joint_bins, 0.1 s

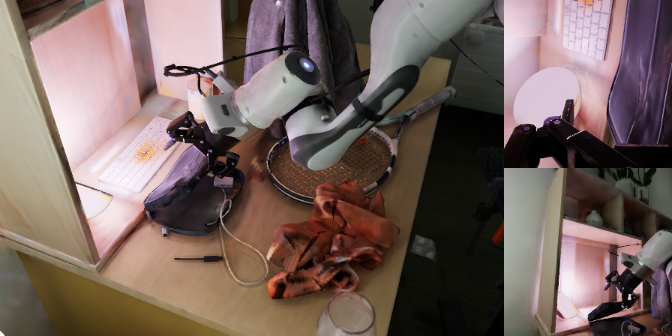R joints 7 49 -12 -91 -23 184 -57, 844 -17 141, 69 -10 -72, -71 11 -69, 86. Camera 648 722 761, 5 -76 -65, -100 -7 0

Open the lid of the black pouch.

123 131 135 137 129 119 123 255
